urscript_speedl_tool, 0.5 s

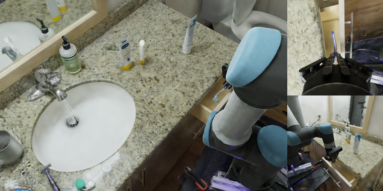R 350 924 690, -15 98 14, 69 21 -69, 10. Camera 921, 0 82 57, 100 0 0

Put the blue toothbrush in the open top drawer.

speedl(in_tool([0.000, 0.001, 0.003, 0.00, 0.00, 0.00]), a=5)
rq_move(194)
